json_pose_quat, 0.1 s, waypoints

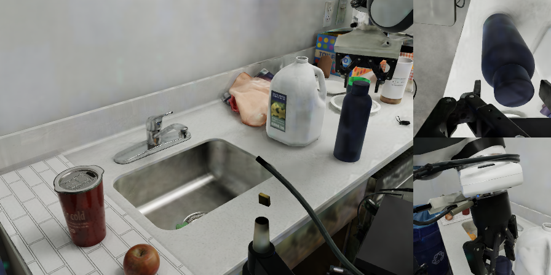R 312 -265 208, 2 -26 -97, 100 10 -1, 70. Camera 116 714 550, 50 -72 -47, -82 -57 0
{"arm": {"position": [0.312, -0.265, 0.208], "rotation": [0.094, 0.665, 0.735, -0.090], "gripper": 0.070}}

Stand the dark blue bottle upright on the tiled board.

{"arm": {"gripper": 0.031}}
